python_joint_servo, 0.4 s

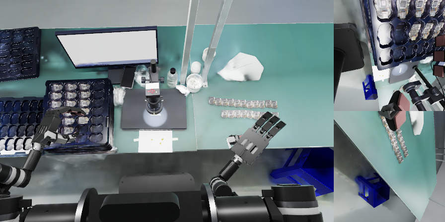R joints 95 -77 -131 -111 -90 86 63, 350 -484 274, 93 0 -36, -1 -100 -1, 117, tips -37 84 167, 68 210 227, 65 238 202, 64 257 170. L joints 82 32 110 115 4 -18 81, 404 365 306, 25 -96 15, -74 -9 67, 95, tips -29 -94 163, 10 -194 197, 5 -220 173, 5 -238 142. Camera 60 -48 1466, 34 -2 -94, -4 -100 1
right.servo_j([1.650, -1.347, -2.290, -1.929, -1.579, 1.504, 1.104])
right.gripper.move(0.117)
right.move_thumb(-0.037, 0.084, 0.167)
right.move_index(0.068, 0.210, 0.227)
right.move_middle(0.065, 0.238, 0.202)
right.move_ring(0.064, 0.257, 0.170)
left.servo_j([1.431, 0.560, 1.920, 2.010, 0.075, -0.306, 1.416])
left.gripper.move(0.095)
left.move_thumb(-0.029, -0.094, 0.163)
left.move_index(0.010, -0.194, 0.197)
left.move_middle(0.005, -0.220, 0.173)
left.move_ring(0.005, -0.238, 0.142)

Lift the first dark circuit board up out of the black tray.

left.servo_j([1.345, 0.562, 2.001, 1.906, -0.115, -0.242, 1.294])
left.gripper.move(0.089)
left.move_index(0.003, -0.189, 0.193)
left.move_middle(-0.002, -0.214, 0.170)
left.move_ring(-0.002, -0.232, 0.139)
